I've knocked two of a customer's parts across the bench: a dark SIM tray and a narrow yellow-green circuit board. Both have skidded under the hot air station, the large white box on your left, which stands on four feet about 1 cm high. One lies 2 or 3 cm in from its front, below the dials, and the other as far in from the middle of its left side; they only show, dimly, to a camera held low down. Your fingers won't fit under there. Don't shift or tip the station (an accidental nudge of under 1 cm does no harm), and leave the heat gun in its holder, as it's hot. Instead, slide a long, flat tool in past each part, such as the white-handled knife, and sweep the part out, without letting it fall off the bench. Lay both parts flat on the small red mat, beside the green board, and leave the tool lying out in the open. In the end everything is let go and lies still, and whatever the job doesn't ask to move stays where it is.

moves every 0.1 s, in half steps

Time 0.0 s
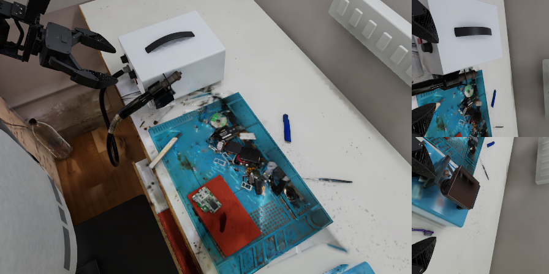C561 R563634214549559564578504438092e458624196 L450634369579560515520498402092e339591302

L494504504496498498500
L485506508493496496500
L465514520484492492500e485474499
L450522531477490488500e479468505
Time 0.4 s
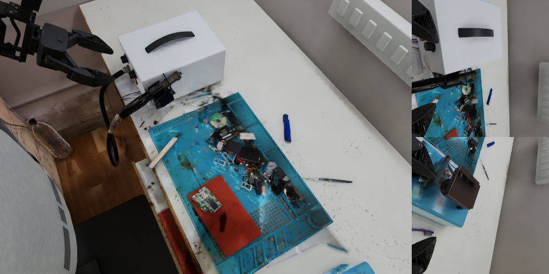C561 R563634214549559564578504438092e458624196 L447635371582556512522488403092e338590301

L421538549468484488500
L410540553460482482500
L398550567455476479500e490492529
L393556573448474478500e487492552
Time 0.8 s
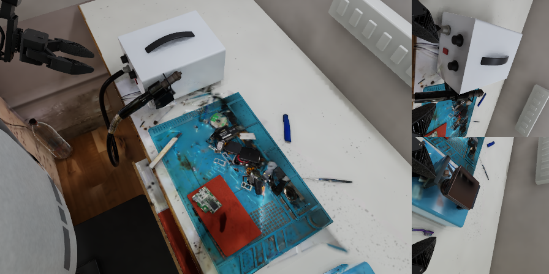C561 R563634214549559564578504438092e458624196 L430643381589546506529455416092e336588305

L396574568442478481500
L410582571442478481500
L437596566440478485500
L453612561437480488500
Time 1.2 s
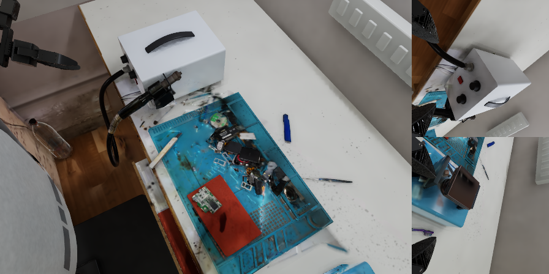C561 R563634214549559564578504438092e458624196 L413661394593536502532420449092e339593323

L474608552442486490500
L485606546449488494500
L492586537459492497500
L494572529465494498500
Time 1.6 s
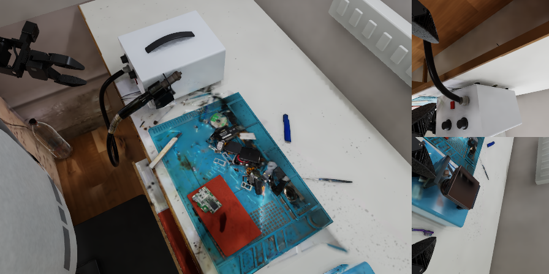C561 R563634214549559564578504438092e458624196 L409680402595531497530406481092e352600346

L498548521479494498500
L500532513487496500500
L500514504493498501500
L502504505
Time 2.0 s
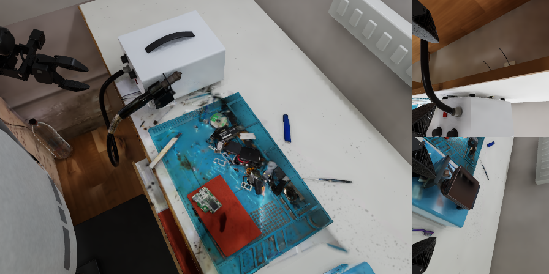C561 R563634214549559564578504438092e458624196 L409685404595530497530405490092e362602356

hold
hold
hold
L501492498504502500500
L502484496511504501500
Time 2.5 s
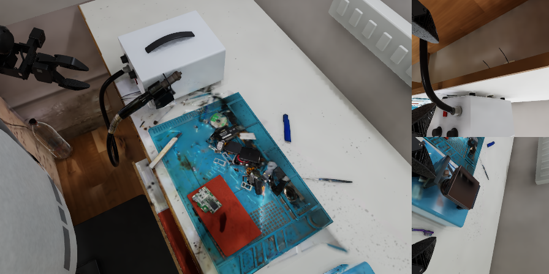C561 R563634214549559564578504438092e458624196 L409684404595531497530405488092e360601353

L506462488521510502500
L507444481532514503500
L511418474546518506493
L515402467554522508493
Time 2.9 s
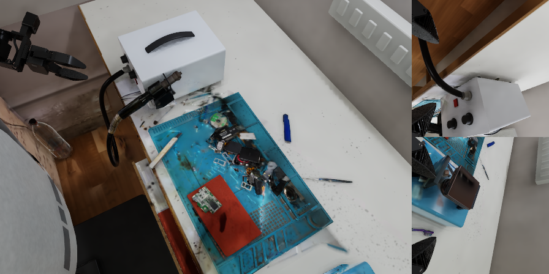C561 R563634214549559564578504438092e458624196 L412672400593536496531414460090e346596339

L526390453557522516488
L537394440556518527491
L555406418544510541487
L567422404534502551490
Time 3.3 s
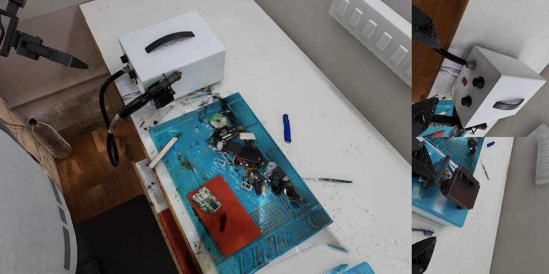C561 R563634214549559564578504438092e458624196 L420654388580559504546443432076e335587319

L581438391524494559485
L583454390516486565489
L592466378514480570484
L602470350513478583489e530508682
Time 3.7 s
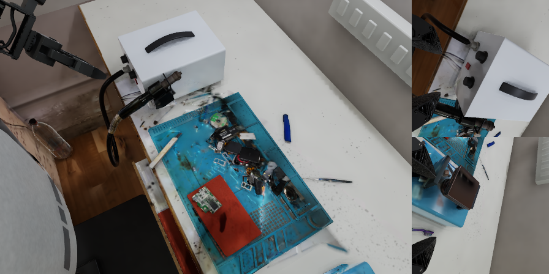C561 R563634214549559564578504438092e458624196 L434649378562577517565463433060e337589318

L610482312508478590485e578526747
L604496270500476597490e686444913
L586528236492478595487e779418942
L525576214477488594491e829422889
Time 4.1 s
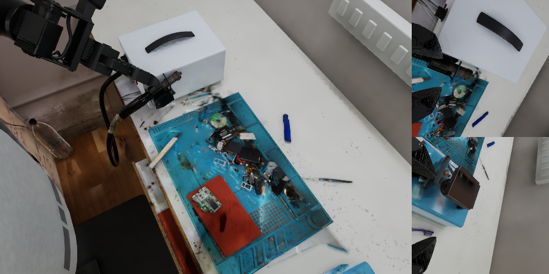C561 R563634214549559564578504438092e458624196 L471639361563575520565463434045e348594346

L422604280485482607494e831378832
L349618355503476616500e822336784
L328664398515472616494e870338735
L326706431524468611495e877366673
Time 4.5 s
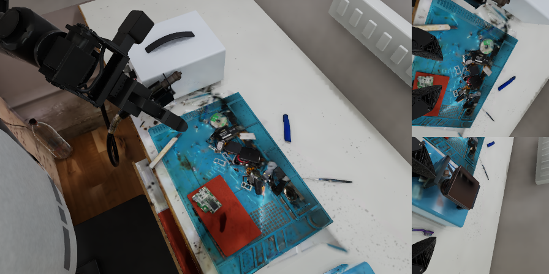C561 R563634214549559564578504438092e458624196 L486639329558581503563457435039e374598368

L320742478531466606495e837384628
L321768516537468598500e800404594
L331750544542472585500e761408573
L353716555540480568500e727416556
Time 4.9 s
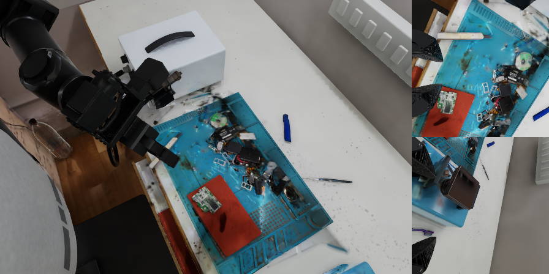C561 R563634214549559564578504438092e458624196 L477660319535593505576475440035e395596376

L381662565537486550500e688420545
L405616575535492536500e646426535
L433574582533494524500e600438524
L462540566523498512500e555460515
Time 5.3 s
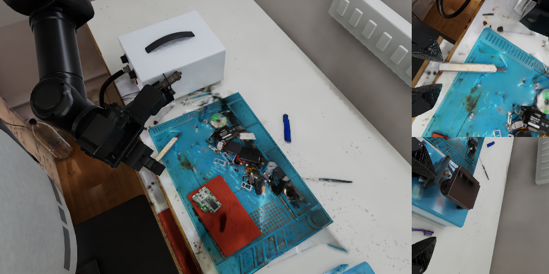C561 R563634214549559564578504438092e458624196 L465677326517596520582498442035e414589380

L487512525509502505500
hold
hold
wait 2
L502504501
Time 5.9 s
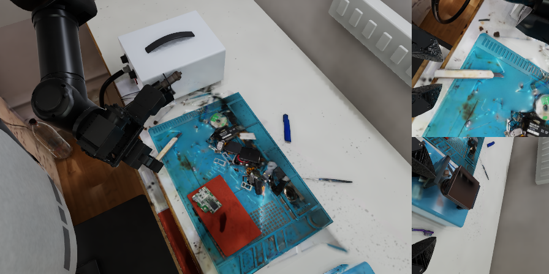C561 R563634214549559564578504438092e458624196 L464677328516596522581500442035e416587380

L503508499500496500500
L502510496
L500508496
L501508498498498499500e519494498
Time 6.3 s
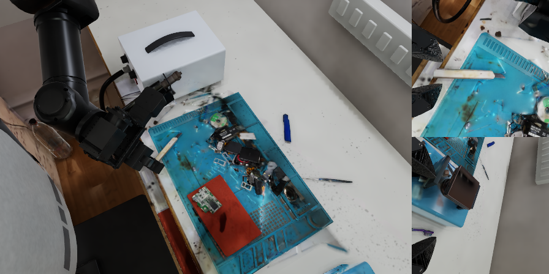C561 R563634214549559564578504438092e458624196 L464679328516596522583500444035e417588380

L504508497499496497500e524494497
L503508499
L501508498
L500508500
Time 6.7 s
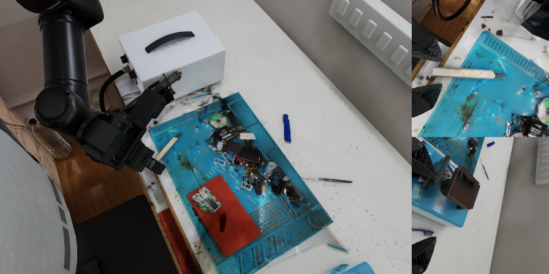C561 R563634214549559564578504438092e458624196 L464681328516596523583499445035e420587379

L499508497
L498506499e521492498
L498506499e526490498
L500500500
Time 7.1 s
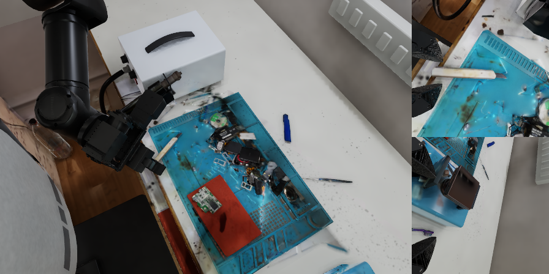C561 R563634214549559564578504438092e458624196 L464681328516596523583499445035e423586379

hold
hold
hold
L500500500500500500465
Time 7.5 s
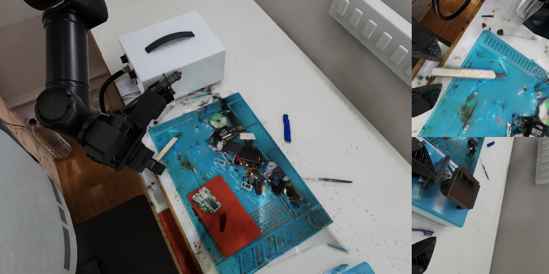C561 R563634214549559564578504438092e458624196 L464681328516596523583499445030e423586379

L500500500500500500465
L498502499500500500475
L497502501500500500484
L497502501500500500484
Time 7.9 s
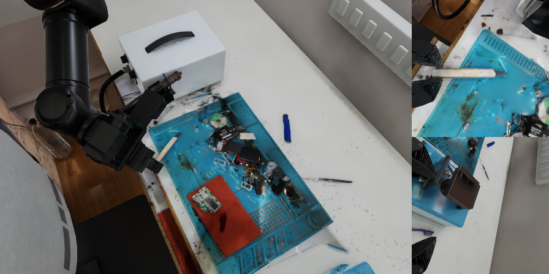C561 R563634214549559564578504438092e458624196 L465681328517596523583499445017e423586379

L498502499500500500484
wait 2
L497494501
L497484501
L498472499
L503466499
L503478499e513484505
